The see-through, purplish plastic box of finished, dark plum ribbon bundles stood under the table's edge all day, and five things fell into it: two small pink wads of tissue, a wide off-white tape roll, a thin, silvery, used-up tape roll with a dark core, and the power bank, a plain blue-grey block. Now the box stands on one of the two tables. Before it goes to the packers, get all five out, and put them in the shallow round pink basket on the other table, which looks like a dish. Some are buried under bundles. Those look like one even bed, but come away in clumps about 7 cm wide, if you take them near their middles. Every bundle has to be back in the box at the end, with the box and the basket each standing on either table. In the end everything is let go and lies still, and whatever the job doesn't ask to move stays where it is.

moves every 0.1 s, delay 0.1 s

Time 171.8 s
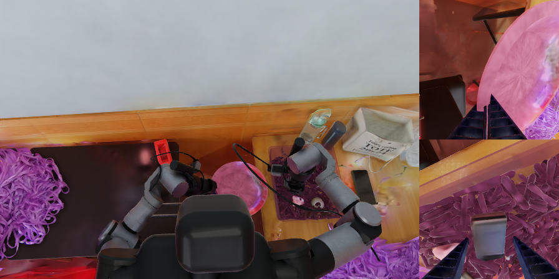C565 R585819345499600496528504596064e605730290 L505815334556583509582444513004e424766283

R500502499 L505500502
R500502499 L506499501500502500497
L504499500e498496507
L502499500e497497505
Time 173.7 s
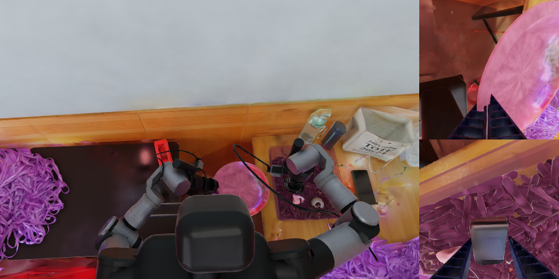C565 R585821345499600496528504596048e604732290 L507815335555583508582444511004e424765285

R500500500500500500460
R500500500500500500460
R500500500500500500460
R500494500
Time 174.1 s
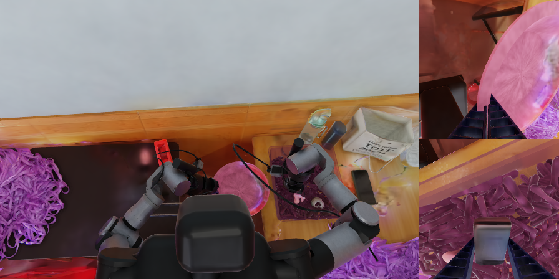C565 R585821345499600496528504596045e605731290 L507815335555583508582444511004e424765285

R500488500
R500476501
R499467504
R500461506
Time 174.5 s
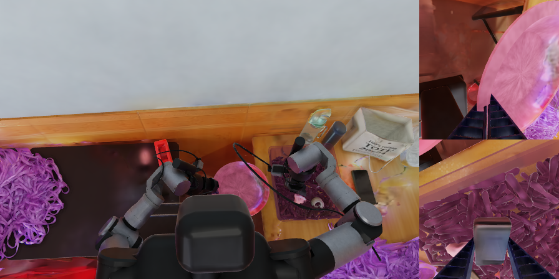C565 R585815344499600495528505596045e606729290 L507815335555583508582444511004e424765285

R500460506
R500474505
R499490504
R499498501
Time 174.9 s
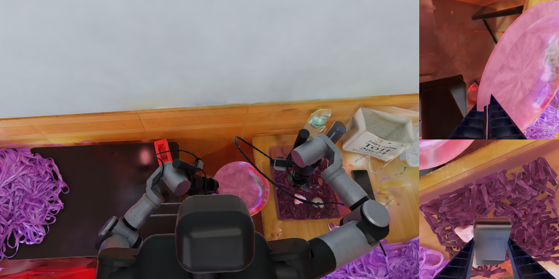C565 R585804345499600496528504596045e608724291 L507815335555583508582444511004e424765285

R500498501
R500498501
R500498501
R499498501
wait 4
R495491500500504501490
R490482500499507501490
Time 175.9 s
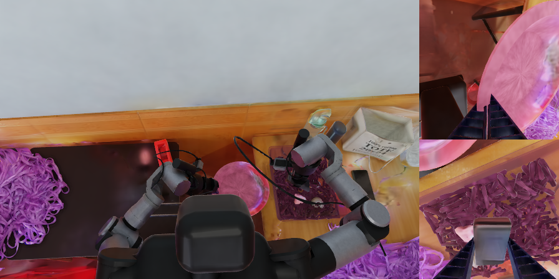C565 R585803345499600495529505596045e607723291 L507815335555583508582444511004e424765285

R479485500499512502490
R469493499499516503490
R464498497499516503490e494500511
R464499498499516503490e494497511
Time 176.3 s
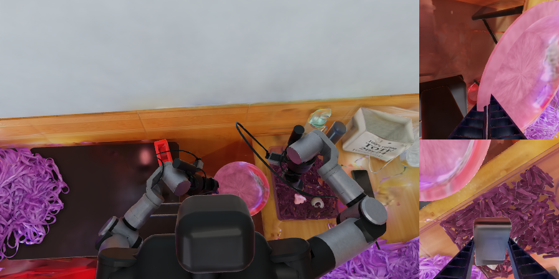C565 R576798345495600494548507588045e606724294 L507815335555583508582444511004e424765285

R466501497499516503490
R465502497498516503490
R464501497498516503490
R464501497498516503490
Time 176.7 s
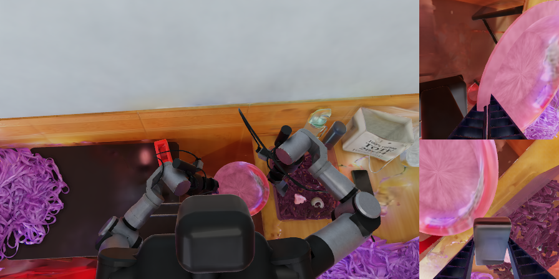C565 R562798344490599495568511573045e603725298 L507815335555583508582444511004e424765285

R465501496499516503490e493501509
R465501496499516503490e493499509
R465501496498516503490
R464501497498516503490
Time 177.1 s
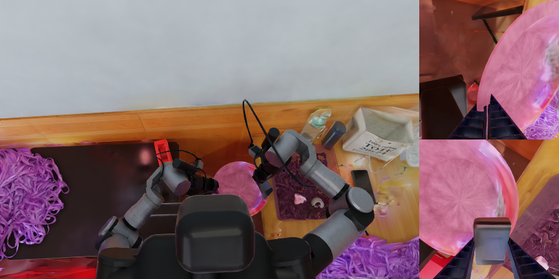C565 R548798342484599496584515553045e599727301 L507815335555583508582444511004e424765285

R464501497499516503490
R464501497499516503490
R465507497499516503490e489508507
R468512497499514503490e489508506
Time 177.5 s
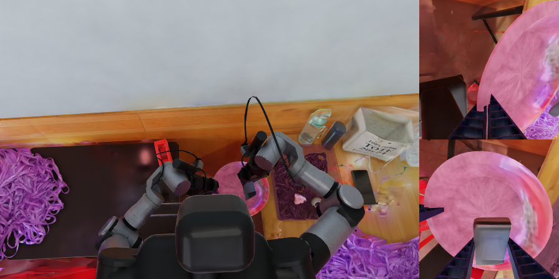C565 R533798341479598498593520530045e594731304 L507815335555583508582444511004e424765285

R479511497499508502490
R487513498499504501490
R491516499499504501490
R492517497499504501490
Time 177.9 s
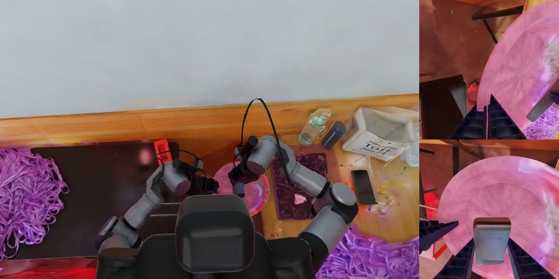C565 R525803341477597500596523518045e591734305 L507815335555583508582444511004e424765285

R494514498499503500490
R494512498499502500490
R496510499
R497509499500502500490
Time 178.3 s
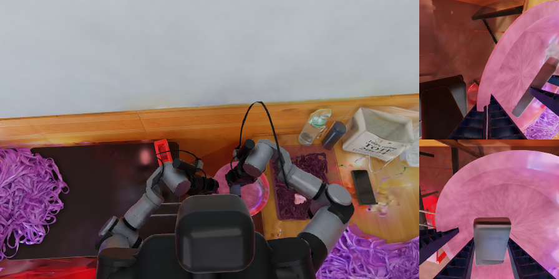C565 R523807341477597500596523514045e589736305 L507815335555583508582444511004e424765285

R497509499
R496509498
R497509498499501501490
R498506499499501501514
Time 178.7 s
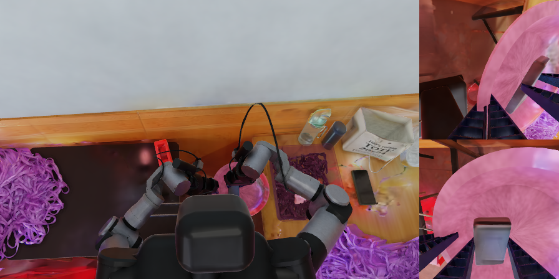C565 R522810341476597501596523513045e588738305 L507815335555583508582444511004e424765285

R499503499500501500512
R499501499500500500510
R499501498
R499502498
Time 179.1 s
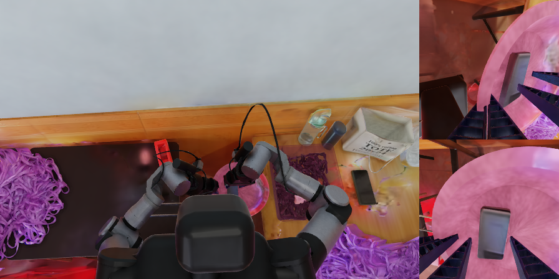C565 R521811341476597501596524512055e588738305 L506815335555583507582444511004e424765285

R500502499
R500502499
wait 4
R505490499
R511480498501500499500
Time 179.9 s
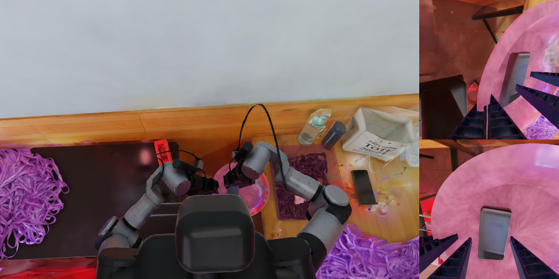C565 R522811340476597501596524512055e589738304 L507815335555583507582444511004e424765285

R521469498502500498510
R527463496502499498510
R532475495503499498506
R534490494503499498500
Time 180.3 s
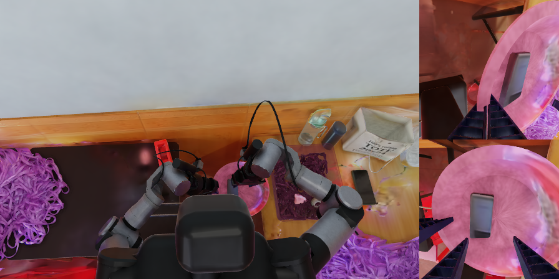C565 R531800338479598502597521513064e596731302 L507815335555583507582444511004e424765285

R535498490502499497500
R521498495
R520498495501499499500
R528498493502499499500
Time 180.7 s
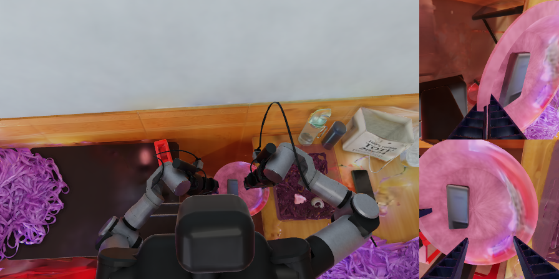C565 R543799336482598505597518515064e604726295 L507815335555583507582444511004e424765285

R536499492502500498500
R522499494
R522499495501500498500
R529498493502499498500
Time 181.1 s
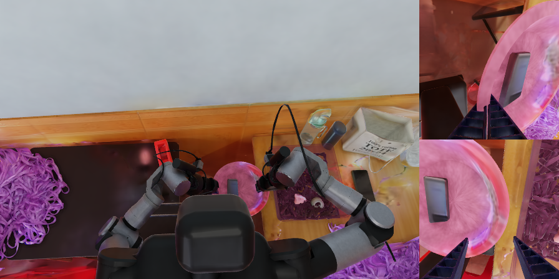C565 R554799333484598506598515515064e610720288 L507815335555583507582444511004e424765285

R536499491502499497500
R522499494
R521499494501499499500
R529498494502499499500
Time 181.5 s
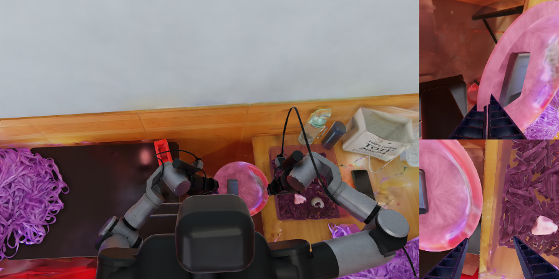C565 R565799331486599508598512517064e614713281 L507815335555583507582444511004e424765285

R537499492502500497500
R523499494
R522499494501500498500
R529499494502499498500
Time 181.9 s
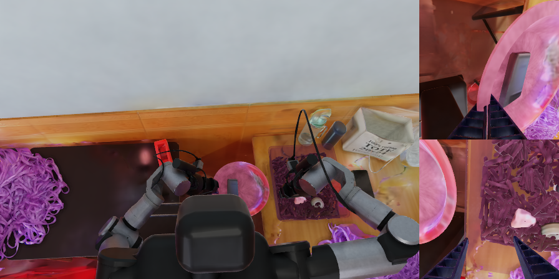C565 R576799328489599510598509518064e617703275 L507815335555583507582444511004e424765285

R536499491502499497500
R523499494
R523500494e497478496
R530499494502500498500
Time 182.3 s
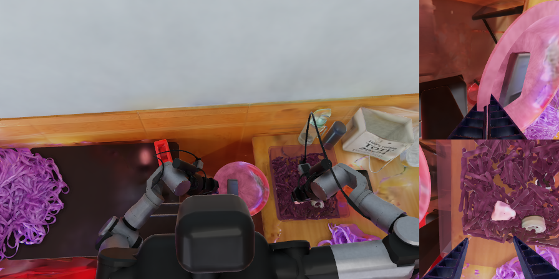C565 R587798326491599512598507520064e616691272 L507815335555583507582444511004e424765285

R539499493502500496500
R524500493
R524503493500500498500
R526504494501500498500
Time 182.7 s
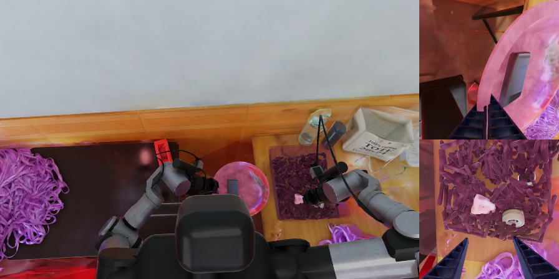C565 R599798324493599515598504521064e614681272 L507815335555583507582444511004e424765285

R529505492501501498500
R521504494
R515507496500500499500
R509510499
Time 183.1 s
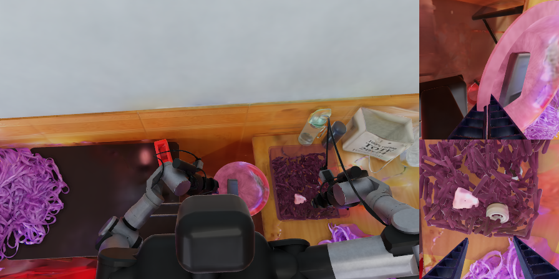C565 R608800322495599516598502521064e613679272 L507815335555583507582444511004e424765285

R505510500501500499500
R504508501
R502506501
R502506501
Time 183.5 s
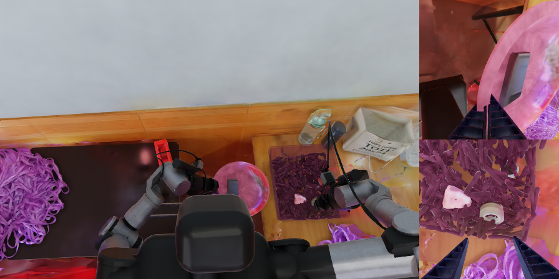C565 R610804321496598517598500521064e614682271 L507815335555583507582444511004e424765285

R503506501
R503506501
R502504501
R501501502
